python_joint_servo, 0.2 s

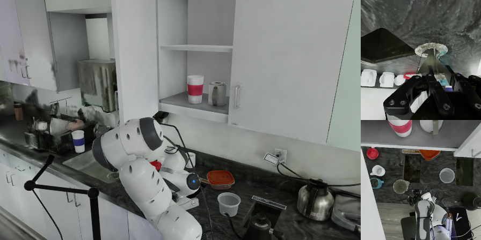R joints -32 -29 54 -168 123 138 -132, 394 163 85, 54 54 -65, -72 70 -1, 28. Camera -708 -267 887, 90 30 -31, 31 -95 0
arm.servo_j([-0.557, -0.500, 0.943, -2.935, 2.152, 2.400, -2.309])
arm.gripper.move(0.028)

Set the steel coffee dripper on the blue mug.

arm.servo_j([-0.537, -0.508, 0.945, -2.951, 2.171, 2.418, -2.328])
